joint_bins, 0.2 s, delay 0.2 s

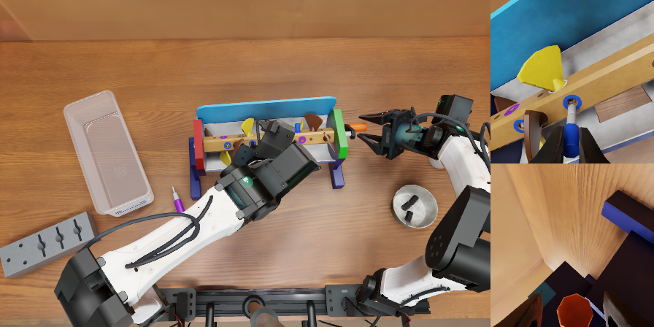R joints -22 101 63 -32 -54 59, 390 -257 146, 51 66 -55, -70 -5 -71, 45. L joints -53 89 75 -48 -36 -19, 300 11 220, 69 4 -72, -31 -89 -35, 11. Camera 29 40 917, 33 -1 -94, -2 -100 1

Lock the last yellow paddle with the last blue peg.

128 128 128 128 128 128 120 129 127 127 130 129 128 0
